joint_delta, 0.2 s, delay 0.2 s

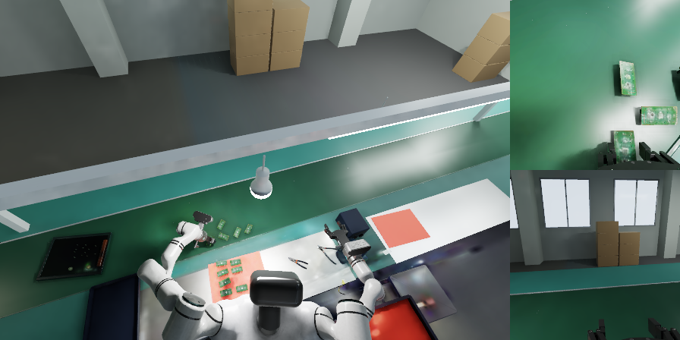R joints -10 121 -55 -103 -103 -60 118, 419 -334 226, 93 24 -28, 25 -97 0, 64. L joints -30 -88 111 67 119 65 -176, 405 283 20, 24 -16 -96, -34 -94 7, 40. Camera -78 63 1262, 62 -1 -78, 3 -100 3

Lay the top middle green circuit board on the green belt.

L518514518723590604223519
